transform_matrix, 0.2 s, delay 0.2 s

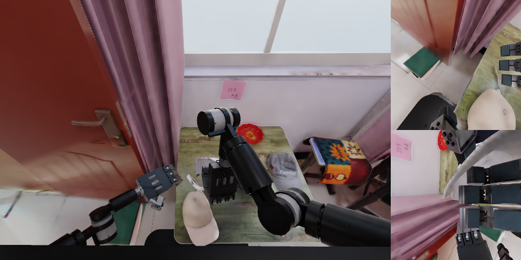R 434 -102 407, 89 19 -41, 43 -63 65, 0, tips -112 -75 121, -90 -86 112, -57 -91 106, -34 -106 98. L 390 168 215, -3 36 -93, 98 -19 -11, 114, tips -111 41 144, -163 176 127, -136 197 129, -110 216 121. Base. Camera 43 -2 1088, 66 1 -75, 0 -100 0
right matrix: 0.136 0.431 0.892 0.434 0.753 -0.630 0.190 -0.102 0.644 0.646 -0.411 0.407; gripper: 0.000; thumb: -0.112 -0.075 0.121; index: -0.090 -0.086 0.112; middle: -0.057 -0.091 0.106; ring: -0.034 -0.106 0.098
left matrix: 0.213 0.976 -0.032 0.390 0.916 -0.188 0.355 0.168 0.341 -0.105 -0.934 0.215; gripper: 0.114; thumb: -0.111 0.041 0.144; index: -0.163 0.176 0.127; middle: -0.136 0.197 0.129; ring: -0.110 0.216 0.121
base: 0.000 0.000 0.000

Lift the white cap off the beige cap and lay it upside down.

right matrix: 0.163 0.384 0.909 0.428 0.714 -0.681 0.160 -0.126 0.681 0.623 -0.386 0.405; thumb: -0.113 -0.075 0.122; ring: -0.034 -0.107 0.098
left matrix: 0.213 0.977 -0.032 0.390 0.916 -0.188 0.354 0.168 0.340 -0.105 -0.935 0.215; ring: -0.109 0.216 0.121
